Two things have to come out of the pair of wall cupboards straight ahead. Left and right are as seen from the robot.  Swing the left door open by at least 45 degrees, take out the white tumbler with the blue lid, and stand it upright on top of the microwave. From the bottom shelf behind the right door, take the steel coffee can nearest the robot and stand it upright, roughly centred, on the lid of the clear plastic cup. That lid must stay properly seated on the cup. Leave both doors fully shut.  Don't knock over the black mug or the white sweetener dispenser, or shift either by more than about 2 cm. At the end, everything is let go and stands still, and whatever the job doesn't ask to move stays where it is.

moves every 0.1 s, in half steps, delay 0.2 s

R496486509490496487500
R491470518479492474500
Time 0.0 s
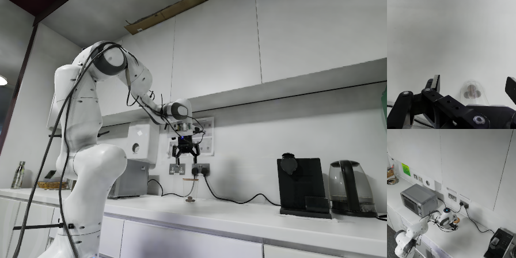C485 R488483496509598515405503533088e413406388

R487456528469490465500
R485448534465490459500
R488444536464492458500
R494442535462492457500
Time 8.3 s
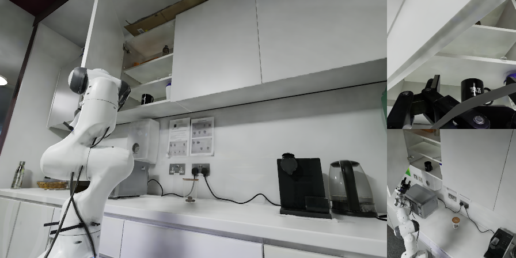C485 R355366552534421552583498444088e402410421

R469500502503488502500
R470502503502488504500
R476502502502490504500
R477500500502490504500
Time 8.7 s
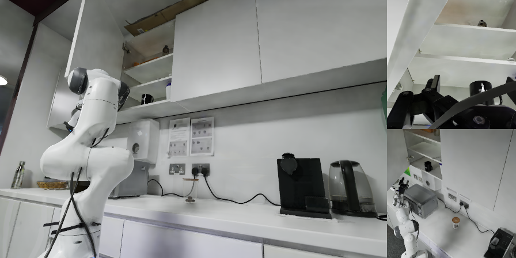C485 R350366552531421553585498448088e401411421

R479500502502490504500
R477500500502490504500
R477500500502490504500
R476500502502490504500
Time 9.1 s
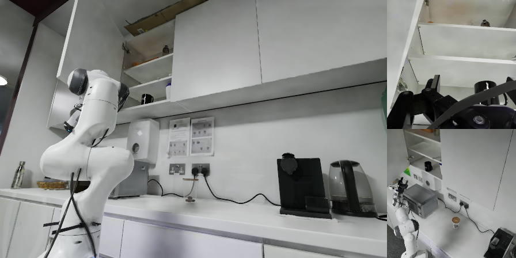C485 R347366553530421554586498450088e401411423

R482500501503492502500
R487500500503492502500
R493502500502494504500
R496500499502494504500
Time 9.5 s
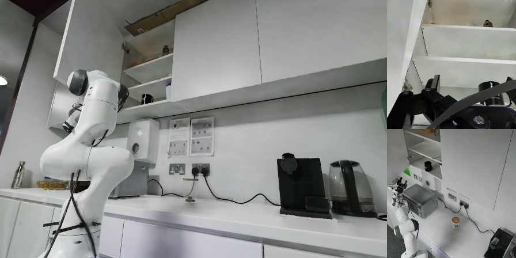C485 R344366553529421555587498451088e400411423

R495500496502494504500
R495500496502494504500
R497502498
hold
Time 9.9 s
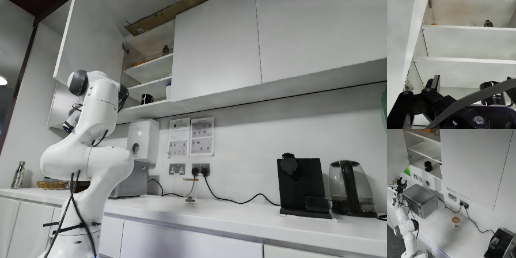C485 R343366553529421555588499452088e400412424

hold
R504500501
R504500501
hold
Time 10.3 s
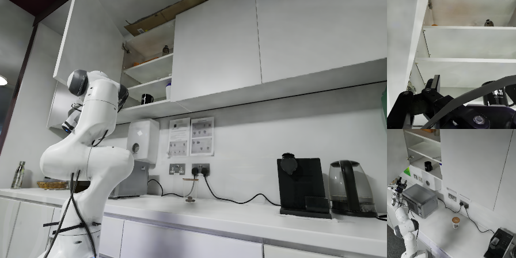C485 R343366553528421555589500454088e400412424

hold
hold
hold
hold
